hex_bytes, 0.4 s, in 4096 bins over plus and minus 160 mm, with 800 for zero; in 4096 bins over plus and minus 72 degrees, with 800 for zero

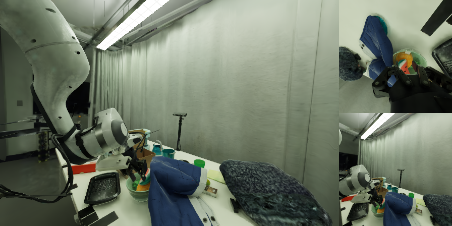R -132 330 533, 34 91 23, -92 26 30, 53. Camera 456, 0 4 100, 100 -3 0

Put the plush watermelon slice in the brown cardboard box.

78D8008DB807801805683
